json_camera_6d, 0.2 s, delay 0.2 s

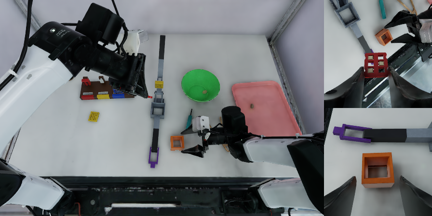R 79 121 688, -96 11 24, 1 -90 44, 60. L -61 -48 531, 56 16 82, 79 21 -58, 35. Camera 715, 2 -44 -90
{"right": {"position": [0.079, 0.121, 0.688], "rotation": [-0.268, -0.423, -0.866, 0.010, -0.900, 0.437], "gripper": 0.060}, "left": {"position": [-0.061, -0.048, 0.531], "rotation": [0.262, -0.965, 0.011, 0.789, 0.208, -0.578], "gripper": 0.035}}

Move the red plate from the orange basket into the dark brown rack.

{"right": {"position": [0.080, 0.120, 0.682], "rotation": [-0.246, -0.425, -0.871, -0.009, -0.898, 0.441], "gripper": 0.061}, "left": {"position": [-0.061, -0.049, 0.532], "rotation": [0.262, -0.965, 0.009, 0.789, 0.208, -0.577], "gripper": 0.021}}
